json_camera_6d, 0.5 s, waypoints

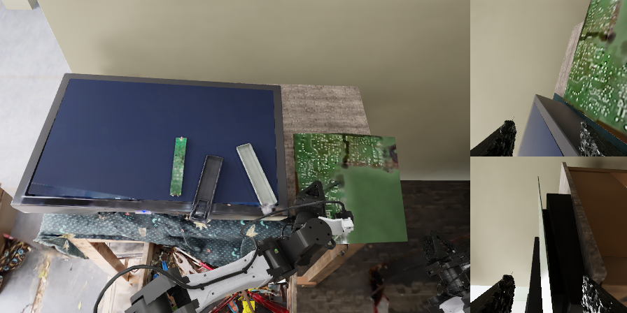R 541 227 962, -26 -82 51, -2 53 85, 48. L 205 86 865, 38 -68 63, 21 72 66, 47. Camera 969, 5 -52 -85
{"right": {"position": [0.541, 0.227, 0.962], "rotation": [0.967, -0.208, 0.148, -0.015, 0.532, 0.846], "gripper": 0.048}, "left": {"position": [0.205, 0.086, 0.865], "rotation": [0.901, 0.116, -0.417, 0.212, 0.722, 0.658], "gripper": 0.047}}

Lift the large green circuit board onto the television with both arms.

{"right": {"position": [0.516, 0.244, 0.953], "rotation": [0.967, -0.211, 0.142, -0.008, 0.533, 0.846], "gripper": 0.048}, "left": {"position": [0.260, 0.223, 0.869], "rotation": [0.891, 0.392, -0.230, 0.026, 0.461, 0.887], "gripper": 0.046}}
